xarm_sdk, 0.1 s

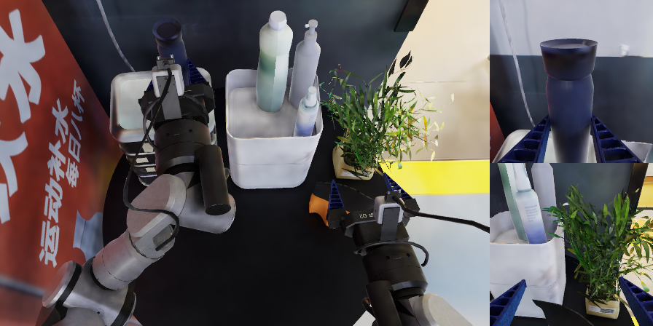R 439 -216 298, 97 14 -21, 15 -99 0, 103. L 598 138 457, 98 17 -9, 17 -98 1, 45. Camera 154 7 1059, 39 1 -92, 1 -100 0
right.set_servo_cartesian([439.2, -215.7, 298.5, -179.5, -78.1, 8.0])
right.set_gripper_position(848)
left.set_servo_cartesian([598.3, 137.9, 457.1, 176.7, -84.6, 13.3])
left.set_gripper_position(368)

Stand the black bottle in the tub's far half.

right.set_servo_cartesian([439.2, -215.7, 298.3, -179.8, -78.0, 8.3])
left.set_servo_cartesian([615.2, 94.0, 461.0, 176.9, -85.1, 3.1])
left.set_gripper_position(0)
